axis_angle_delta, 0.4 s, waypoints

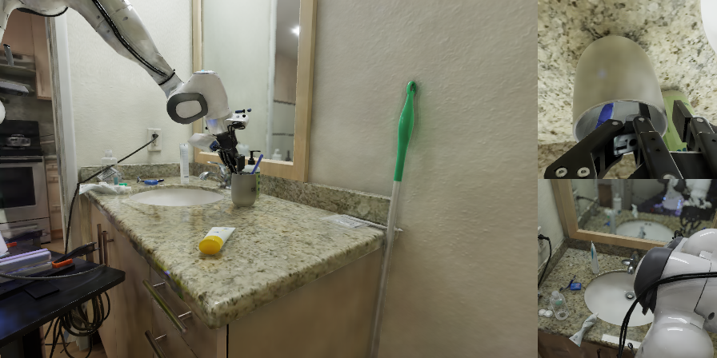R 544 -392 98, 41 -8 -91, 46 88 12, 29. Camera -269 -847 228, 91 38 -15, 39 -92 3

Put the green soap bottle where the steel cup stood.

position: -0.5 0.0 2.4; rotation: -0.79 -0.59 -0.13 0.8; gripper: 2.8
